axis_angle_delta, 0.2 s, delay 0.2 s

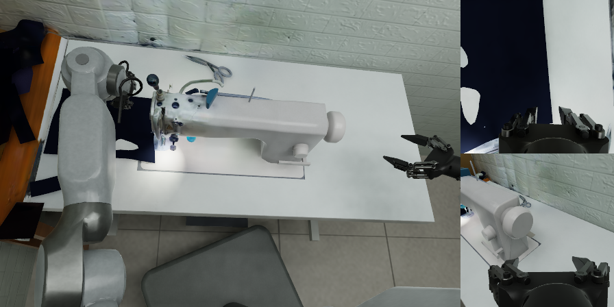R 291 -453 198, 75 31 -59, 36 -93 -4, 89. L 700 98 77, 34 -22 -92, 78 -47 40, 37. Camera 211 144 865, 28 -27 -92, -39 -91 15

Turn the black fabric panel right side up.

left position: 0.9 -1.1 -1.4; rotation: -0.36 0.71 0.60 3.7; gripper: 3.6
